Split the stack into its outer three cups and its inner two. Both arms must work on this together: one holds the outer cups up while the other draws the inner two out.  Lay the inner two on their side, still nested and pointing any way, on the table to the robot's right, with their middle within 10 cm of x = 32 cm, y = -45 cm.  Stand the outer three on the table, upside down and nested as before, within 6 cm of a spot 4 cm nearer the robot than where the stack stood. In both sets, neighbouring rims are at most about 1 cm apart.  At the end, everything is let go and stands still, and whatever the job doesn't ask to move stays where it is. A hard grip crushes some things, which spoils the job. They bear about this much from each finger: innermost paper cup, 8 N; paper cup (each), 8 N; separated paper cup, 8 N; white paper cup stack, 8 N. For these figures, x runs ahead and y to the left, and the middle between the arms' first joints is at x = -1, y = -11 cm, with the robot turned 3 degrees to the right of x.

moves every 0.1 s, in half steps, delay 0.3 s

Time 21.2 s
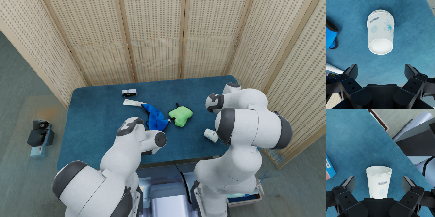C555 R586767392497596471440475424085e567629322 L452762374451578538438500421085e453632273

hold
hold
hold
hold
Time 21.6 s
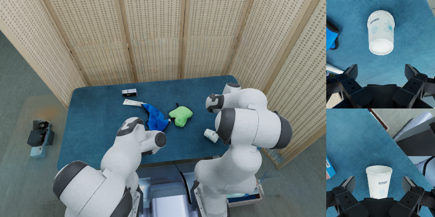C555 R586767392497596471440475424085e567629323 L453762374451578538438500421085e453632272

hold
hold
hold
hold
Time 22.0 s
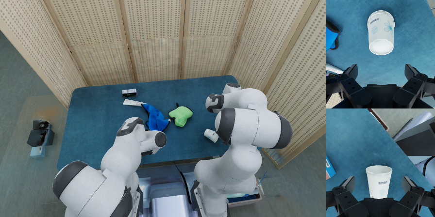C555 R586767392497596471440475424085e567629323 L453762374451579538438500421085e453632272

hold
hold
hold
hold
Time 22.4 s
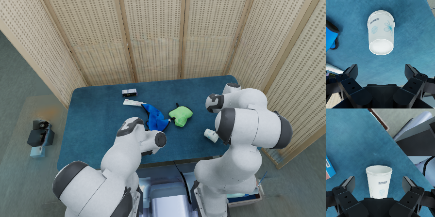C555 R586767392497596471440475424085e567629323 L453762374451578538438500421085e453632272

done
